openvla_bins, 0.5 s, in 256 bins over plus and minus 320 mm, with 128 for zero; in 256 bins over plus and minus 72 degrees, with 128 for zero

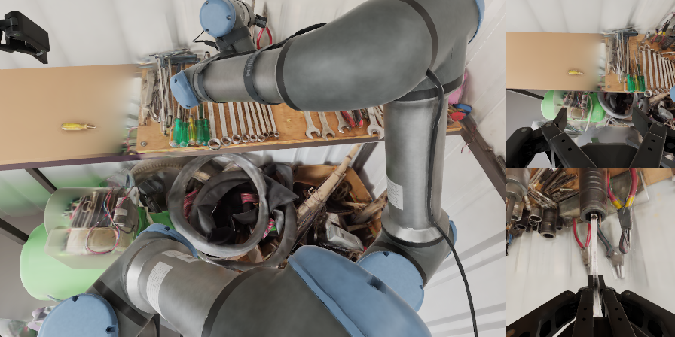R -8 -451 902, 22 -43 87, -95 -31 9, 8. L -365 -165 459, -14 5 99, 98 -12 15, 88. Camera 757, 7 -53 -85

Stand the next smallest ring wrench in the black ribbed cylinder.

127 132 134 128 128 128 0 128 128 128 128 128 128 255
